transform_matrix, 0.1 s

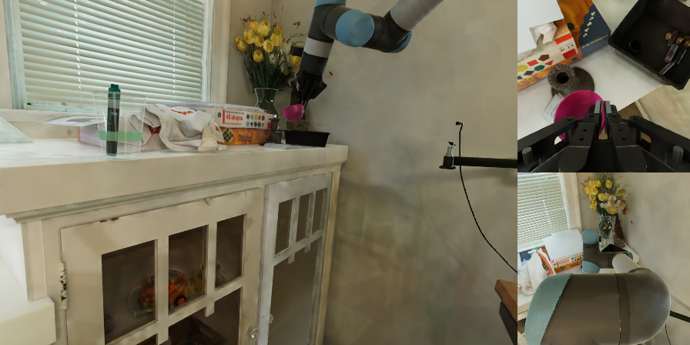R 660 -414 525, 29 -31 -91, -69 -72 3, 4. Camera 389 492 466, 40 -90 -17, -91 -42 6
matrix: 0.666 -0.688 0.289 0.660 -0.614 -0.725 -0.312 -0.414 0.424 0.031 -0.905 0.525; gripper: 0.004

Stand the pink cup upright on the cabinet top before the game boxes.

matrix: 0.595 -0.557 0.580 0.690 -0.515 -0.818 -0.257 -0.316 0.617 -0.145 -0.773 0.492; gripper: 0.000
